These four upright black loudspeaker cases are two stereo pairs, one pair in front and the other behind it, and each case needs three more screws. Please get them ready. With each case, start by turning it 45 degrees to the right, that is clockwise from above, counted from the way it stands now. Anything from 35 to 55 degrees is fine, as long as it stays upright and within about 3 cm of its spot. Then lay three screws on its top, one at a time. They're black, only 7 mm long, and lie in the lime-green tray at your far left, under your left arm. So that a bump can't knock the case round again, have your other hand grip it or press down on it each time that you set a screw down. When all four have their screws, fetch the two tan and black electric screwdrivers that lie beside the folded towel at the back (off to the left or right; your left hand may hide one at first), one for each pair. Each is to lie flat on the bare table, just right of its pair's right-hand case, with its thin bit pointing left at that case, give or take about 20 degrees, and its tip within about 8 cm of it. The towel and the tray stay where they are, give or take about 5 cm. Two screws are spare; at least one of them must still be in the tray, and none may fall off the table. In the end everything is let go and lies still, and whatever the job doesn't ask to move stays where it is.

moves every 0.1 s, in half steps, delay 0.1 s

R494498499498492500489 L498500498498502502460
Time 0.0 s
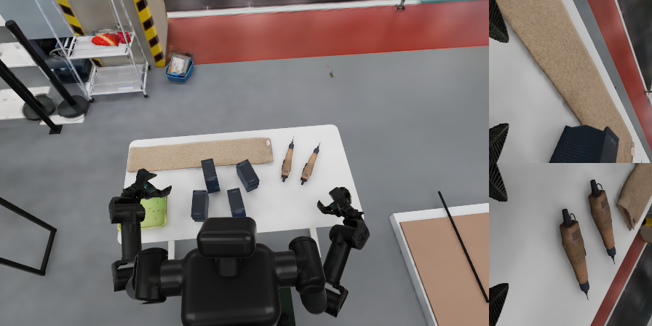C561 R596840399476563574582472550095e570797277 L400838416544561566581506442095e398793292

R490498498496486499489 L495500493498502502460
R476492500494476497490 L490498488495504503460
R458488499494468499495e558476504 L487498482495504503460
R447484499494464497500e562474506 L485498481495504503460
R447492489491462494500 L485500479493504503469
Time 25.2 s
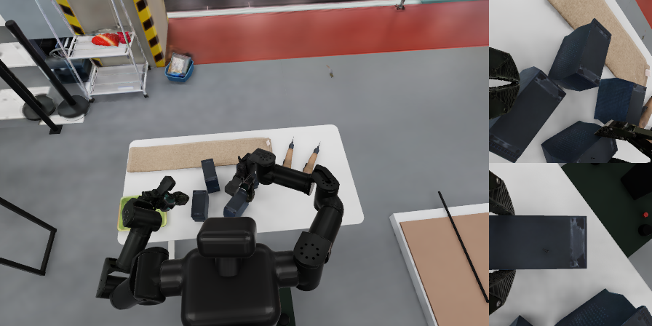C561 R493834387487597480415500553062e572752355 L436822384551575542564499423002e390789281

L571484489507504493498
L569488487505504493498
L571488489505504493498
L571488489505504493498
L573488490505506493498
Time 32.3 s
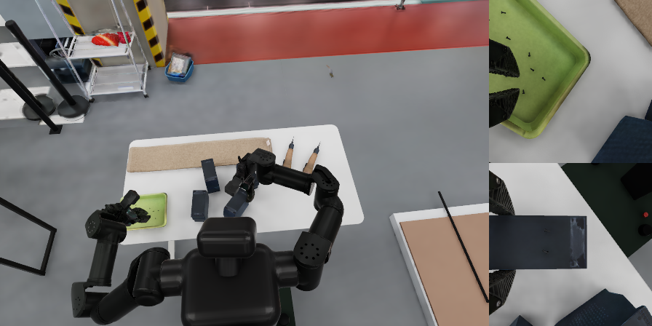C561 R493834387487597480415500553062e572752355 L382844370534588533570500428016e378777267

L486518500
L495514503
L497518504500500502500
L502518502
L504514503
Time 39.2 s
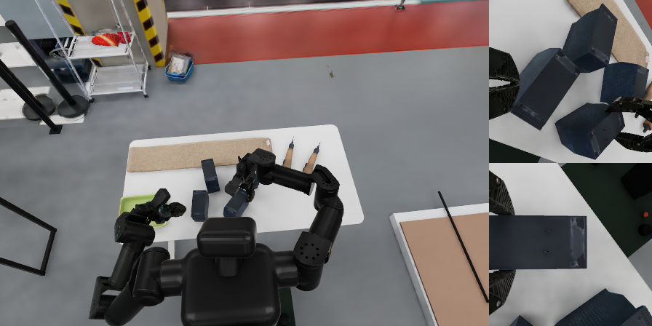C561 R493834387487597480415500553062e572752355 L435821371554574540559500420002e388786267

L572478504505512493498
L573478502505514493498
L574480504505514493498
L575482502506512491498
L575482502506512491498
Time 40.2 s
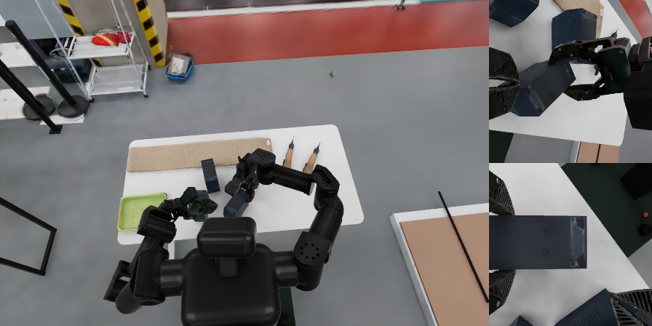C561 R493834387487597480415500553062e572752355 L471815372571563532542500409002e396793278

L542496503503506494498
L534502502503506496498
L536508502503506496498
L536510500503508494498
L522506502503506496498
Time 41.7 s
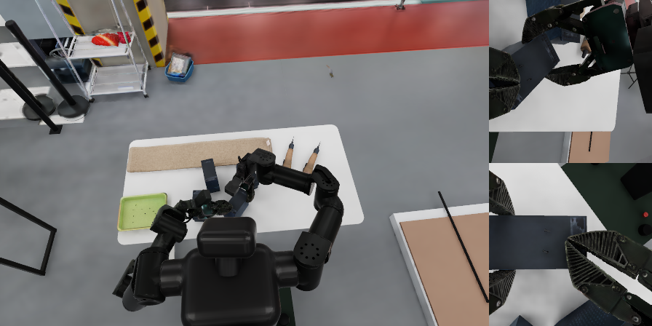C561 R493834387487597480415500553062e572752355 L484822373577557528534500406002e401795280

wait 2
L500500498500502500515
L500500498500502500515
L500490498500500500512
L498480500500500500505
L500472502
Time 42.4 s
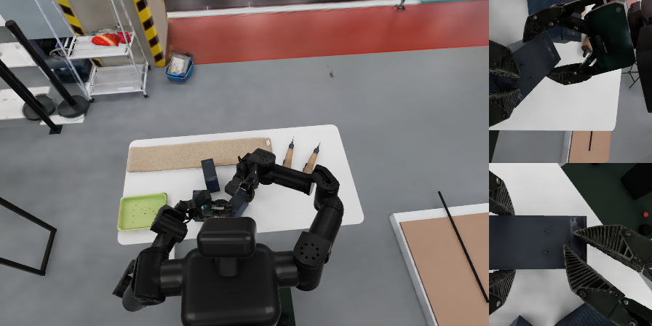C561 R493834387487597480415500553062e572752355 L484822372577558527534499406016e401795280

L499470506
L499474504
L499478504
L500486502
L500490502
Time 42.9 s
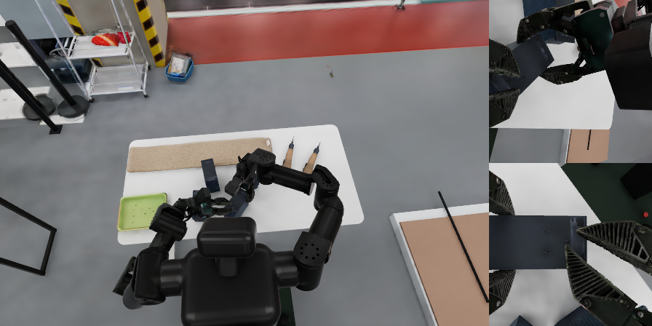C561 R493834387487597480415500553062e572752355 L484817372577558527534499406016e401795282

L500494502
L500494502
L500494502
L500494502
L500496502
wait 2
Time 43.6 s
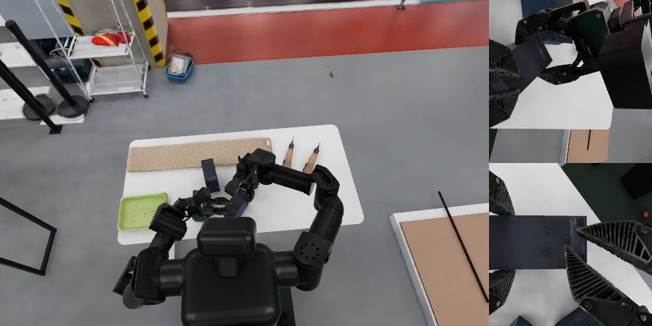C561 R493834387487597480415500553062e572752355 L484817373577558527534500406016e400795282

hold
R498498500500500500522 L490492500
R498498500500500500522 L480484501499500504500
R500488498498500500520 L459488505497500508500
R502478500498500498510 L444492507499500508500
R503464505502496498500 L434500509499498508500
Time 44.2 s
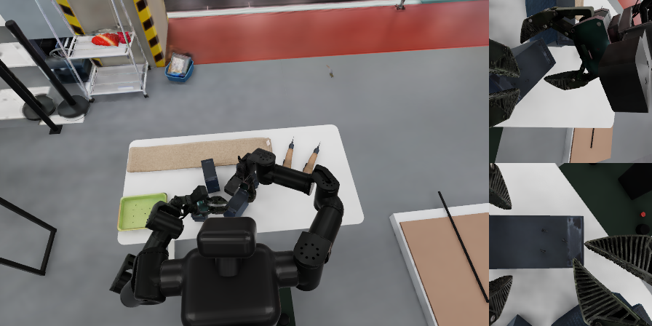C561 R492832386487597479415500553083e572751356 L477814373575561526533500406016e397793283

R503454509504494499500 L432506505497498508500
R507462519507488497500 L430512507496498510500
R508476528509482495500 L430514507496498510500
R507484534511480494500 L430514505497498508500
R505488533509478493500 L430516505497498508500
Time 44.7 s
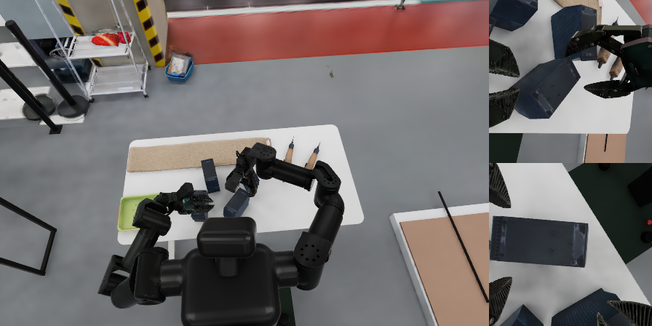C561 R493825391491598483409499542084e571748357 L460816374571566525533500406016e389788282

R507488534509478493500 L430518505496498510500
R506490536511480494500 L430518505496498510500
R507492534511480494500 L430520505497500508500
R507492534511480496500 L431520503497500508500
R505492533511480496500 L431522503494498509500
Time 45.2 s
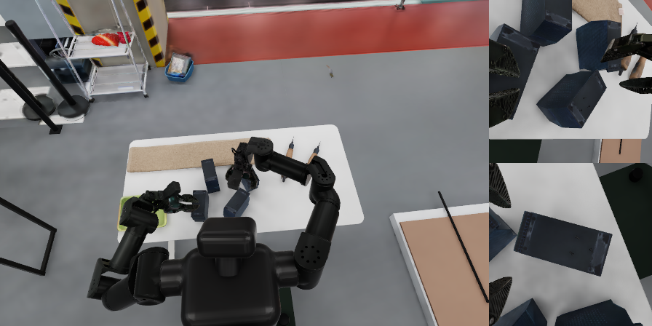C561 R494823399496599490403499524084e566744360 L443820375566572523533500406016e383783280

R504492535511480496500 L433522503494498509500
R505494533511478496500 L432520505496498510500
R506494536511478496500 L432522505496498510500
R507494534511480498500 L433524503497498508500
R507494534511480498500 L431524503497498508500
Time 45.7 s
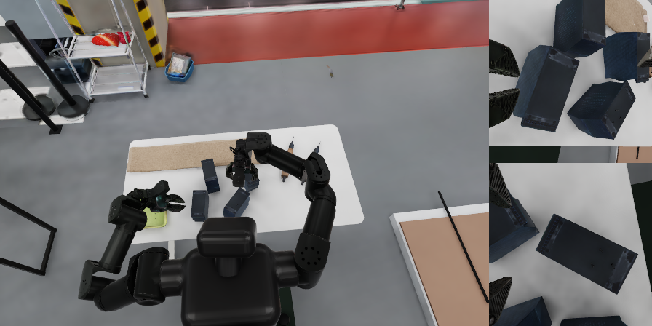C561 R495822407499600499400499505084e562742362 L426825376560577521533500406016e378778279

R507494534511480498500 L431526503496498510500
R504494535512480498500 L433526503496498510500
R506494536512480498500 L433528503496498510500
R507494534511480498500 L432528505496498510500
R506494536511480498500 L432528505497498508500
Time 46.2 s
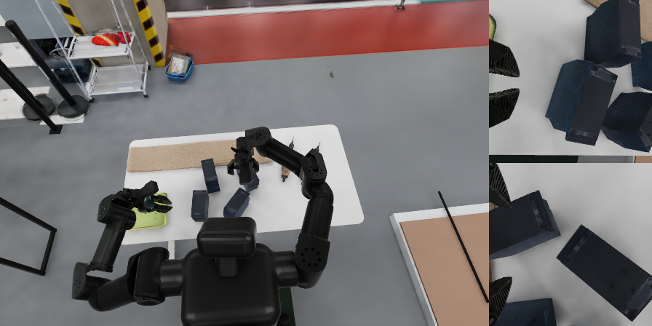C561 R496821415497600507401498487084e559739363 L409831377553582520534500406016e375774279

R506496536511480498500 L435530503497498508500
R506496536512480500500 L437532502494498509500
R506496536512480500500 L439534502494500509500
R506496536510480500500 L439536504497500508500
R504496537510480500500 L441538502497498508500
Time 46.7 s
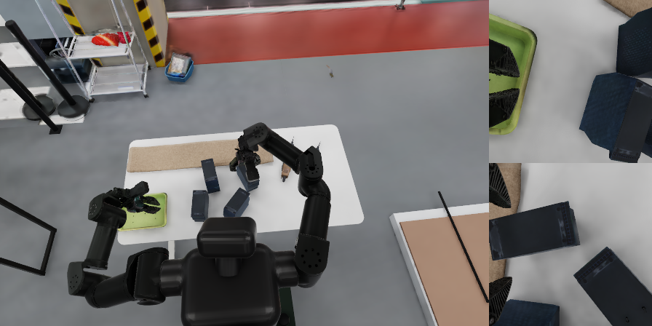C561 R497821424493598516406499466084e555736364 L392839378547586517534500406016e373772282

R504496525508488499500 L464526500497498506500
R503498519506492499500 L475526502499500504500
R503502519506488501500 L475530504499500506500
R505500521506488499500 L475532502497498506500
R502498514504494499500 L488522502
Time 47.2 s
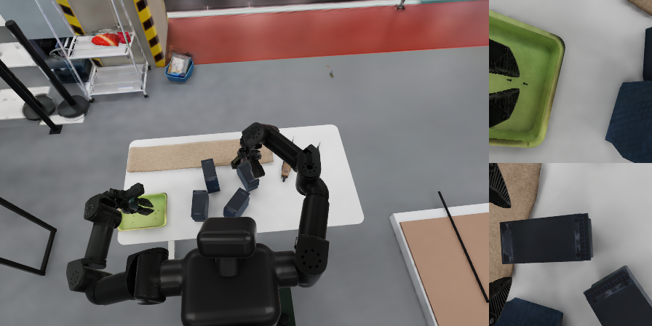C561 R498822428490598519409499458084e554735364 L385845379544589516534500406016e373772285

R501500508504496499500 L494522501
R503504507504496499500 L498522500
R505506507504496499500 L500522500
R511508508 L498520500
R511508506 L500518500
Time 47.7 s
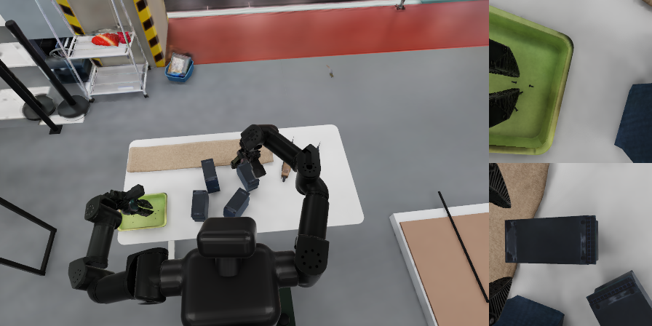C561 R496823429488597521411499455084e554735364 L384849379543589516534500406016e374773286

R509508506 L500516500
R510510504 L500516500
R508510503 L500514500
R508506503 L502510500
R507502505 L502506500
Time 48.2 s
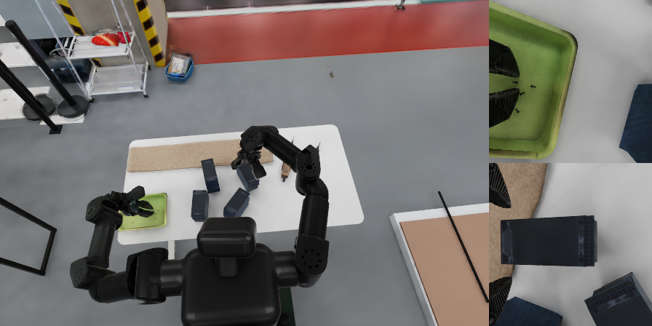C561 R497824429488597521411499455084e554735364 L384852379543589516535500406016e374774287

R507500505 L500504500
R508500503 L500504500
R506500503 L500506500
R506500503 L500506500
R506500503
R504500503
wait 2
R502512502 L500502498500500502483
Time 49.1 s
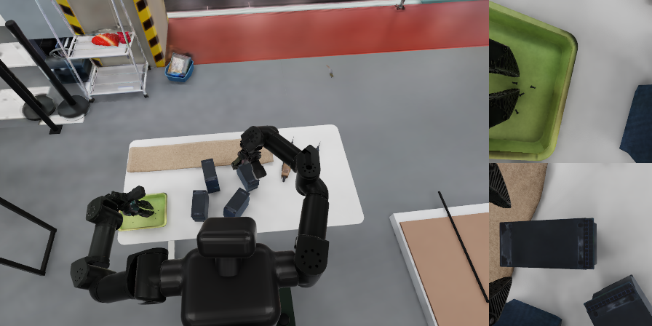C561 R498824429489597521411500455084e554736364 L384852379543589516535500406017e375774287

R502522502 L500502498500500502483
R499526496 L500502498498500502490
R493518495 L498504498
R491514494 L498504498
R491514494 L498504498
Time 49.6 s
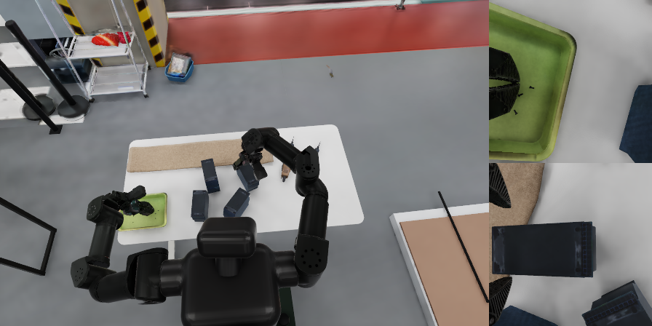C561 R499828430490597522410501456084e553737364 L385852379543589516535500406002e375774287

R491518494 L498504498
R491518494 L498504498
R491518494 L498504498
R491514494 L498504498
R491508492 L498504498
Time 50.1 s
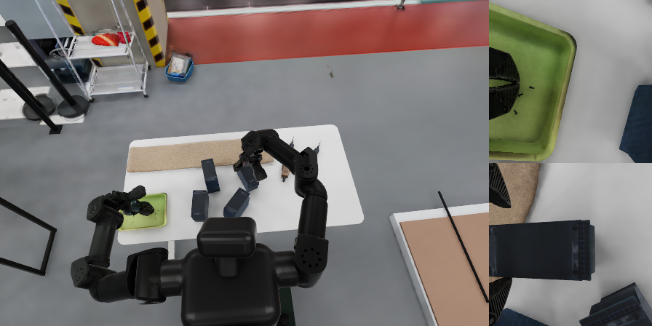C561 R499832430490597522410501456084e553738364 L385852379543589516534500406002e375774287

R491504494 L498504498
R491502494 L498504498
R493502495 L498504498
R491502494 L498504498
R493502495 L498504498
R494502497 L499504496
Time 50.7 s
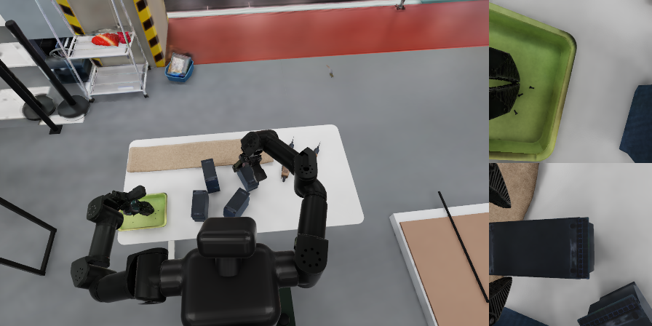C561 R498832429490597522411500455084e552739364 L385852379543589516534500406002e375774287

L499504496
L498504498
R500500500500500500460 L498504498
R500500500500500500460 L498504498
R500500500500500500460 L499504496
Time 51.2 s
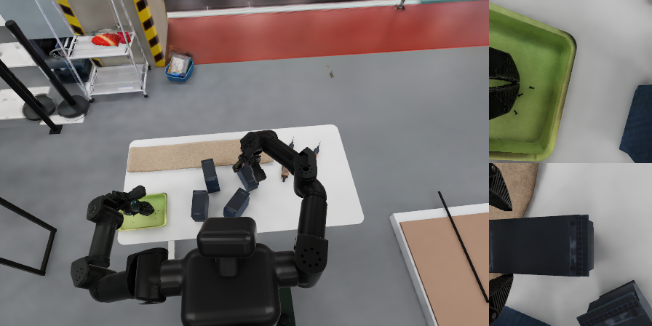C561 R498832429489597521411500455062e552739364 L385852379543589516534500406002e375774287

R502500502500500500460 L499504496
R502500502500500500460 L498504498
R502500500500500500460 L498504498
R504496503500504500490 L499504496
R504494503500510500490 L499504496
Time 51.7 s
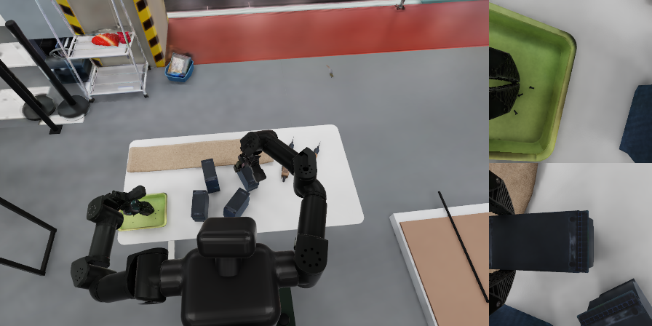C561 R498832429490597521410500455062e553739364 L385852379543589516534500406002e375774287

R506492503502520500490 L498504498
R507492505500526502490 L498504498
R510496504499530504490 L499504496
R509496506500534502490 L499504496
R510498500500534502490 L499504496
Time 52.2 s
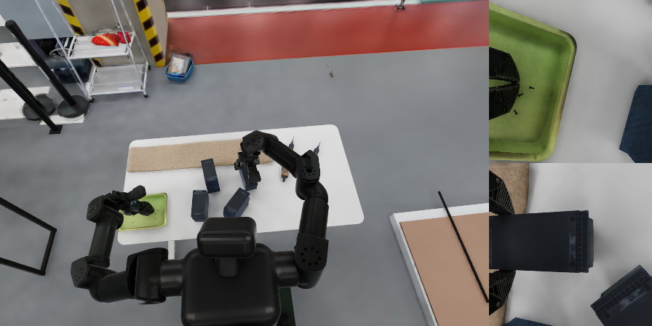C561 R500832430497597524402502481062e556743362 L385852379543589516534500406002e375774287

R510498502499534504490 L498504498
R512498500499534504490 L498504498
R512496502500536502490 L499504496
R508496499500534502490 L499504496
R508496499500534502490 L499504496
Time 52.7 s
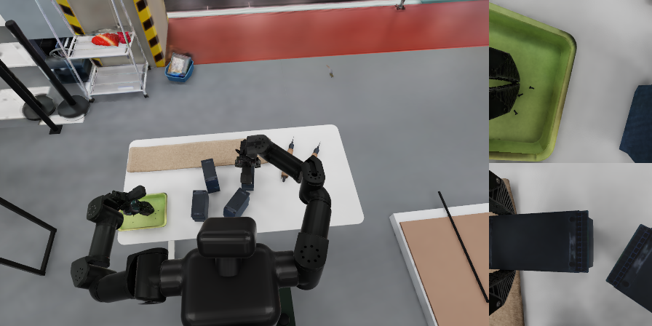C561 R502832430504597524400501510062e559748361 L385852379543589516534500406002e375774287

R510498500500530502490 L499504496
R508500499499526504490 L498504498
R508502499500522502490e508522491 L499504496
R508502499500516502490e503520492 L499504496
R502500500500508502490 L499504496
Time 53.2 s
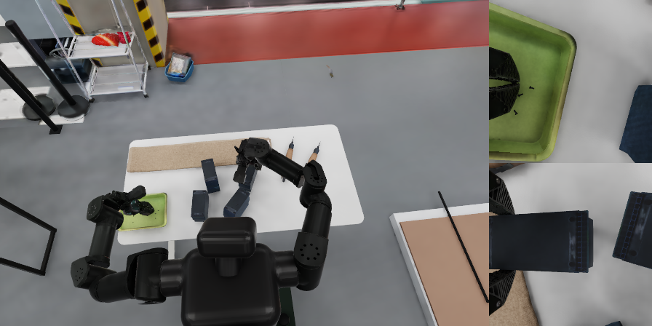C561 R505832430508597523405501531062e560752359 L385852379543589516534500406002e375774287

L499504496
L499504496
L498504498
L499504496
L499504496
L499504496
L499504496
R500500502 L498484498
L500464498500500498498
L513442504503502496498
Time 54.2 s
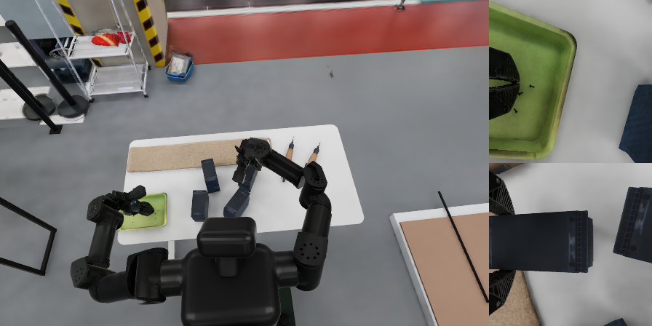C561 R504832430508597522405500532062e560753359 L385850379543589515535499406002e374773286

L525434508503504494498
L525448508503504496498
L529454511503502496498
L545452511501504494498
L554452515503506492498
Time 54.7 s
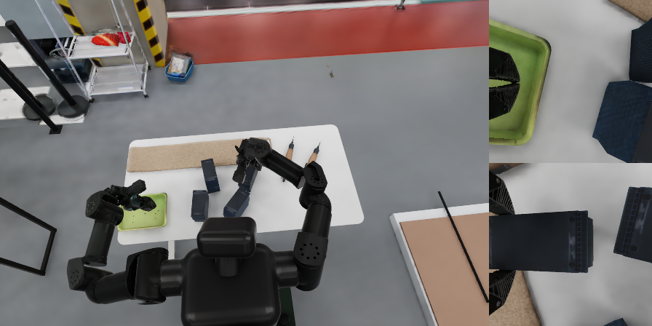C561 R504832430508597522405500532062e560753359 L393837381547587516533499405002e373771286

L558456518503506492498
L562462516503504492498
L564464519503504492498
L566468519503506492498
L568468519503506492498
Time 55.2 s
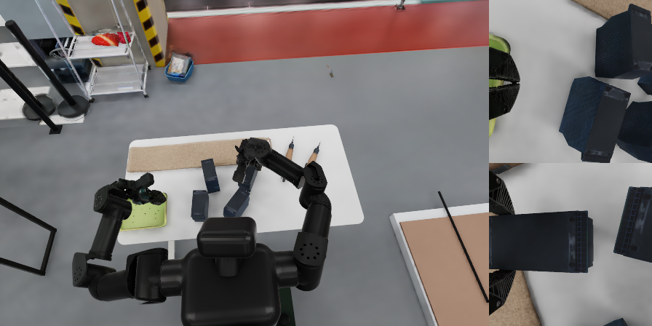C561 R504832430508597522405500532062e560753359 L408829385553583516529500404002e375773290

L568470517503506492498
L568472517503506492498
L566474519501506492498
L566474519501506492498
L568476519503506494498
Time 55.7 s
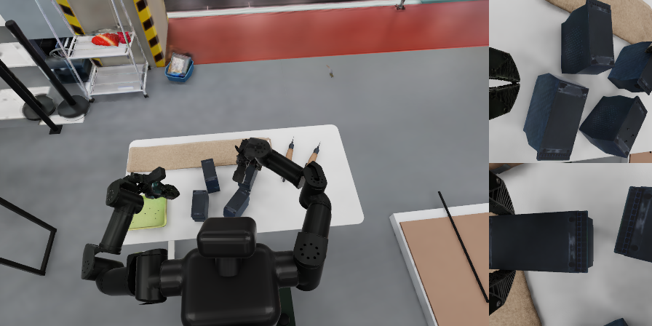C561 R504832430508597523405500532062e560753359 L424823390559579515525499403002e379777296

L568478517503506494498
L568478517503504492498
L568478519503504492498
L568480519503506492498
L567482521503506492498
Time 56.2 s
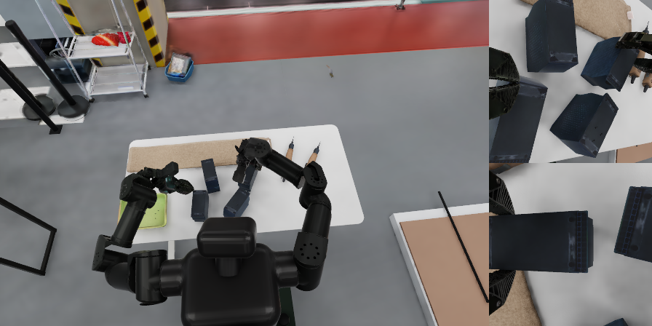C561 R504832430508597523405500532062e560753359 L442819394564575514521500402002e385780303

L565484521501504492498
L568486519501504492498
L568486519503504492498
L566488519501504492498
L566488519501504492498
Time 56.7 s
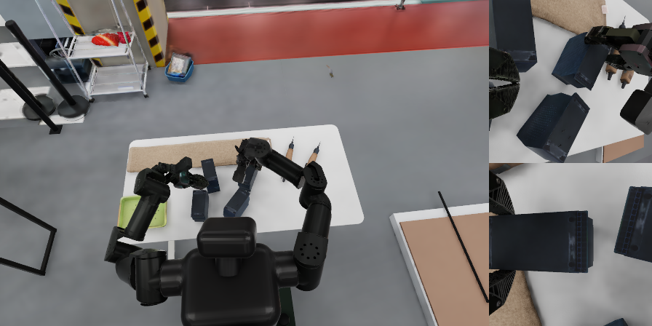C561 R504832430508597523405500532062e560753359 L459816399570571512518500402002e393783311

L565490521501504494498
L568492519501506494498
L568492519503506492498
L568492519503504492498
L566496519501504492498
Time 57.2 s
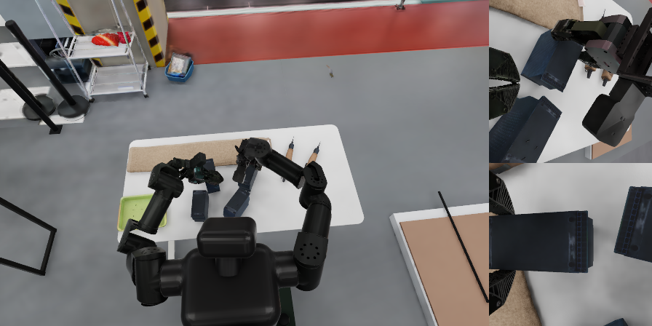C561 R504832430508597523405500532062e560753359 L476815404574566511514500401002e403785318

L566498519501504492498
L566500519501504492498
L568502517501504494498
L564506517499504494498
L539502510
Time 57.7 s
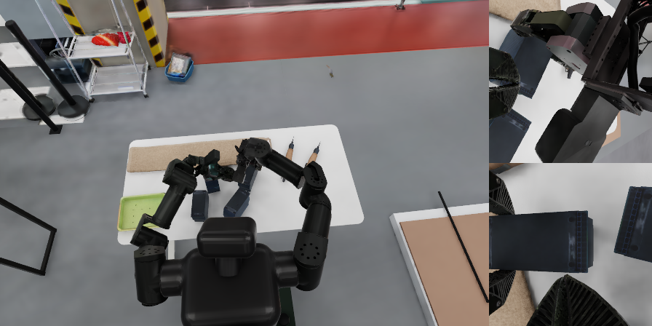C561 R504832430508597523405500532062e560753359 L493816409579561508510500401002e412785324

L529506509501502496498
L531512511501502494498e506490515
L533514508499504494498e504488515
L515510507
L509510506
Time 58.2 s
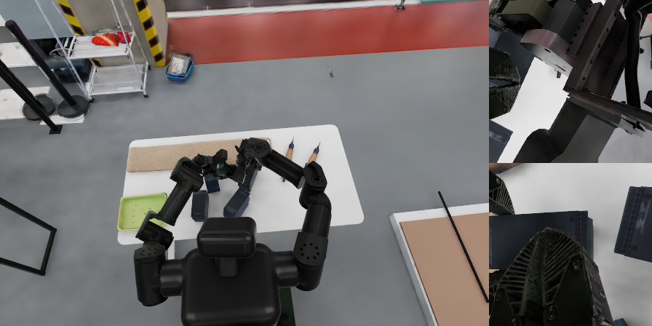C561 R504832430508597523405500532062e560753359 L500820411581559507508500400002e416784327

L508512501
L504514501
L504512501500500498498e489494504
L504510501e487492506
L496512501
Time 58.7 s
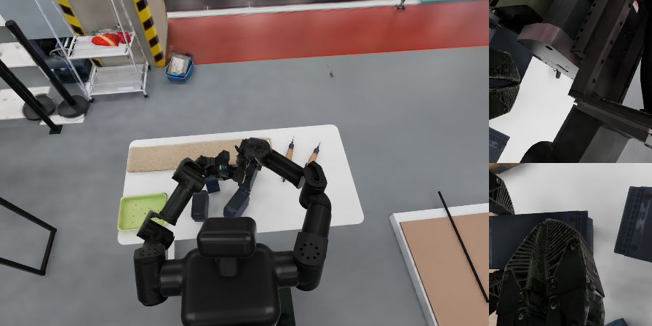C561 R504832430508597523405500532062e560753359 L503823411581558507508500400002e417784328

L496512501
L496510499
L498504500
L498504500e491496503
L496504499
